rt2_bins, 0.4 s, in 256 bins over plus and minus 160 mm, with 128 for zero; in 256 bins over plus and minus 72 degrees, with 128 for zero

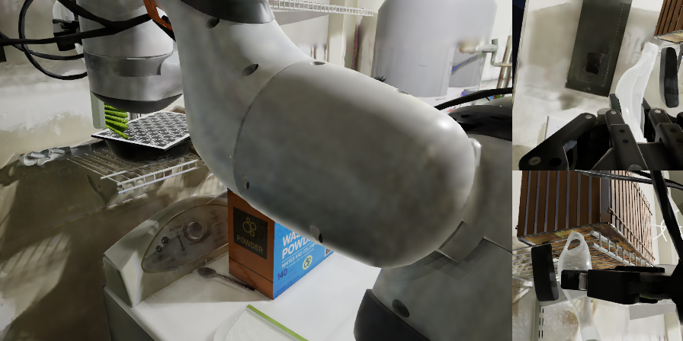R 682 263 611, 97 18 15, 15 -96 23, 20. Camera 6 513 585, 64 -68 -34, -73 -69 0

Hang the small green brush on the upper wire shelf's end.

0 128 128 128 128 128 128 255
